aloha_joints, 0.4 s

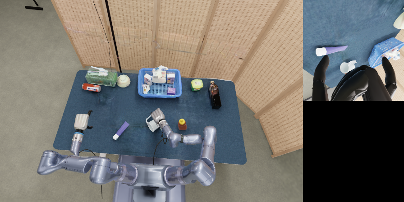R joints 57 -103 36 -109 -9 69 -123, 402 -31 97, -8 9 -99, 78 63 -1, 89, tips -37 79 129, -49 152 135, -46 76 90, -56 72 72, -63 75 51. L joints -7 -66 -4 -94 82 82 4, 348 431 176, 41 -54 -73, 89 4 46, 96, tips 30 74 132, 43 155 135, 39 78 82, 46 79 64, 56 80 46. Camera -110 17 1359, 47 1 -88, 4 -100 2
[-0.130, -1.148, -0.067, -1.632, 1.427, 1.433, 0.075, 1.00, 0.030, 0.074, 0.132, 0.043, 0.155, 0.135, 0.039, 0.078, 0.082, 0.046, 0.079, 0.064, 0.056, 0.080, 0.046, 0.993, -1.796, 0.625, -1.911, -0.160, 1.196, -2.142, 0.92, -0.037, 0.079, 0.129, -0.049, 0.152, 0.135, -0.046, 0.076, 0.090, -0.056, 0.072, 0.072, -0.063, 0.075, 0.051]

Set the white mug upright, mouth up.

[-0.130, -1.148, -0.067, -1.632, 1.427, 1.433, 0.075, 0.99, 0.030, 0.074, 0.132, 0.043, 0.155, 0.135, 0.039, 0.078, 0.082, 0.046, 0.079, 0.064, 0.056, 0.080, 0.046, 1.015, -1.837, 0.602, -1.906, -0.195, 1.248, -2.153, 0.99, -0.037, 0.079, 0.129, -0.049, 0.151, 0.135, -0.046, 0.076, 0.090, -0.056, 0.072, 0.072, -0.063, 0.075, 0.051]
